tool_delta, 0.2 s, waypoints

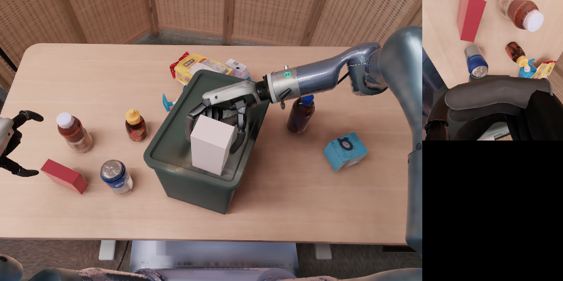R 1 534 291, -32 13 -94, -95 0 33, 73, tips -32 81 124, -47 144 133, -46 75 91, -54 66 71, -70 67 55. L -372 594 316, 47 83 30, 1 -35 94, 100, tips -2 66 138, 8 157 138, 18 75 88, 38 80 89, 57 85 83. Camera 860, 0 87 48, 100 0 0

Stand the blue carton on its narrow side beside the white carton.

R501500499500500500507t500501500i500499500
